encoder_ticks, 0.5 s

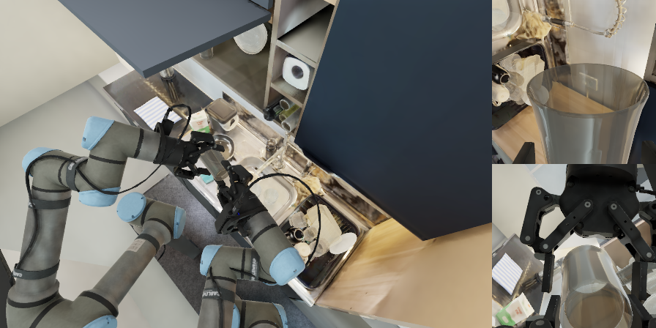R joints -50 -57 -135 1 127 -62, 273 2 707, 21 97 -12, 57 -2 82, 56. L joints -61 -32 -115 -94 41 -57, 286 37 702, 65 -49 -58, 64 -5 76, 87. Camera 114 -256 1300, 33 33 -88, 71 -70 0
1476,1404,508,2064,3492,1337,56,1348,1679,738,973,2520,1399,87

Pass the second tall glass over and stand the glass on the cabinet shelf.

1480,1407,509,2061,3489,1338,16,1348,1679,738,973,2520,1399,48
